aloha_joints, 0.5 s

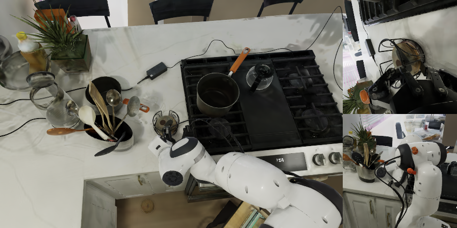R joints -51 6 43 -134 -101 153 32, 602 -121 38, 58 -49 -64, -48 43 -76, 41. Camera 298 162 1031, 32 -33 -89, -72 -69 0
[-0.889, 0.104, 0.751, -2.336, -1.764, 2.668, 0.553, 0.46]

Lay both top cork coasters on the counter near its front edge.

[-0.906, 0.030, 0.735, -2.304, -1.566, 2.734, 0.346, 0.47]
